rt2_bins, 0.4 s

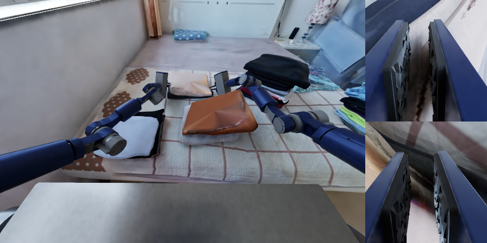R 864 -223 39, 72 27 -64, -59 -27 -76, 11. L 868 95 65, 86 -23 -46, 44 -13 89, 9. Base. Camera 116 0 539, 65 -1 -76, 0 -100 2

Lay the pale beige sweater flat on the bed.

0 126 125 134 124 129 127 224 127 133 136 130 131 133 228 128 128 128
